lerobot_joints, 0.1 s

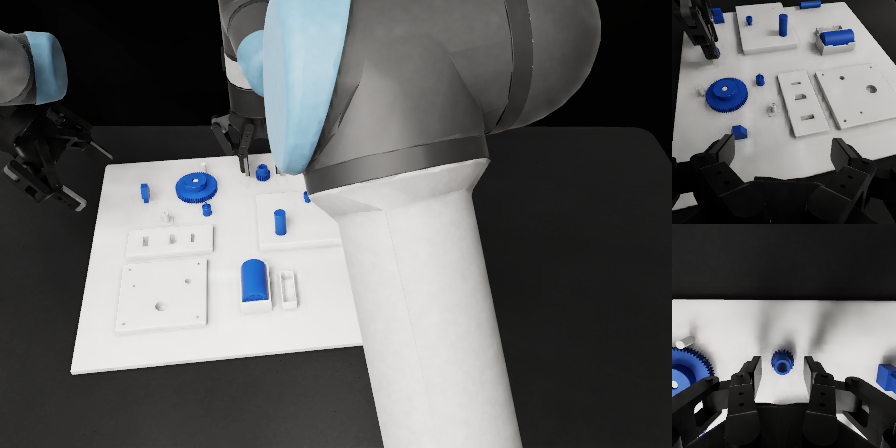R joints -166 -45 74 -118 -90 10, 688 63 36, 0 0 -100, 7 -100 0, 38. L joints -174 -56 92 -109 -132 114, 598 287 85, -13 -69 -71, -98 19 0, 85. Camera -119 4 697, 71 -5 -70, -6 -100 1
{"right_j1.pos": -165.8, "right_j2.pos": -45.4, "right_j3.pos": 73.7, "right_j4.pos": -118.3, "right_j5.pos": -90.0, "right_j6.pos": 10.0, "right_grip.pos": 45, "left_j1.pos": -173.7, "left_j2.pos": -56.1, "left_j3.pos": 91.9, "left_j4.pos": -109.2, "left_j5.pos": -132.4, "left_j6.pos": 113.8, "left_grip.pos": 100}

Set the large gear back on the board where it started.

{"right_j1.pos": -165.8, "right_j2.pos": -46.1, "right_j3.pos": 73.3, "right_j4.pos": -117.1, "right_j5.pos": -90.0, "right_j6.pos": 10.0, "right_grip.pos": 59, "left_j1.pos": -173.7, "left_j2.pos": -56.1, "left_j3.pos": 91.9, "left_j4.pos": -109.2, "left_j5.pos": -132.4, "left_j6.pos": 113.8, "left_grip.pos": 100}
